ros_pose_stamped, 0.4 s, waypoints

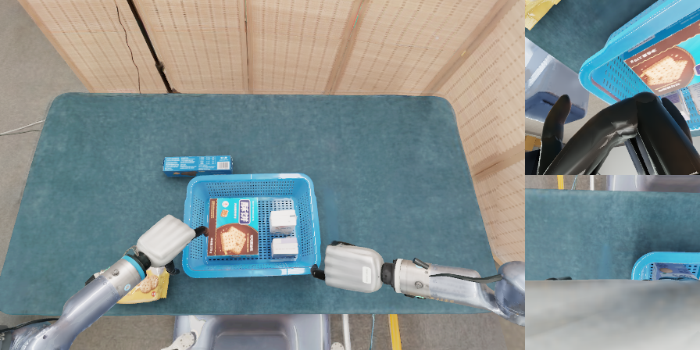R 294 -200 181, 0 -11 -99, -6 99 -11, 92, tips -25 76 134, -32 152 135, -34 78 85, -46 79 69, -62 78 62. L 312 145 148, -29 -43 -85, 83 -56 0, 93, tips 27 76 133, 37 155 133, 37 79 83, 48 81 66, 63 82 57. Camera 230 -16 856, 38 -1 -93, 3 -100 2
right_pose: {position: {x: 0.2939, y: -0.2000, z: 0.1808}, orientation: {x: -0.032, y: 0.998, z: -0.054, w: 0.000}}
right_gripper: {position: 0.0917}
right_thumb: {thumb_x: -0.0254, thumb_y: 0.0761, thumb_z: 0.1339}
right_index: {index_x: -0.0325, index_y: 0.1522, index_z: 0.1349}
right_middle: {middle_x: -0.0344, middle_y: 0.0781, middle_z: 0.0854}
right_ring: {ring_x: -0.0465, ring_y: 0.0789, ring_z: 0.0694}
right_little: {little_x: -0.0619, little_y: 0.0783, little_z: 0.0619}
left_pose: {position: {x: 0.3124, y: 0.1452, z: 0.1481}, orientation: {x: 0.850, y: 0.451, z: -0.239, w: 0.129}}
left_gripper: {position: 0.0931}
left_thumb: {thumb_x: 0.0267, thumb_y: 0.0760, thumb_z: 0.1329}
left_index: {index_x: 0.0374, index_y: 0.1548, index_z: 0.1328}
left_middle: {middle_x: 0.0373, middle_y: 0.0789, middle_z: 0.0831}
left_ring: {ring_x: 0.0476, ring_y: 0.0811, ring_z: 0.0656}
left_little: {little_x: 0.0631, little_y: 0.0817, little_z: 0.0570}

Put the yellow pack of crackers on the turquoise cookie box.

right_pose: {position: {x: 0.2940, y: -0.1998, z: 0.1810}, orientation: {x: -0.032, y: 0.998, z: -0.054, w: 0.000}}
right_gripper: {position: 0.0985}
right_index: {index_x: -0.0325, index_y: 0.1521, index_z: 0.1349}
left_pose: {position: {x: 0.2596, y: 0.2615, z: 0.1109}, orientation: {x: 0.710, y: 0.627, z: -0.240, w: 0.213}}
left_gripper: {position: 0.0987}
left_thumb: {thumb_x: 0.0266, thumb_y: 0.0767, thumb_z: 0.1325}
left_index: {index_x: 0.0375, index_y: 0.1540, index_z: 0.1330}
